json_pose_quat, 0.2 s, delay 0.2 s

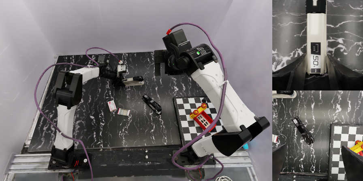R 309 -184 312, 66 1 -75, 2 -100 1, 92. L 469 44 22, 6 -84 -54, -100 -6 -2, 34. Camera -129 -37 835, 55 0 -84, -3 -100 -2
{"right": {"position": [0.309, -0.184, 0.312], "rotation": [0.000, 0.935, 0.011, 0.356], "gripper": 0.092}, "left": {"position": [0.469, 0.044, 0.022], "rotation": [0.325, 0.635, -0.605, 0.354], "gripper": 0.034}}

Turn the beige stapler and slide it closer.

{"left": {"position": [0.459, 0.036, 0.019], "rotation": [0.351, 0.627, -0.602, 0.349], "gripper": 0.000}}
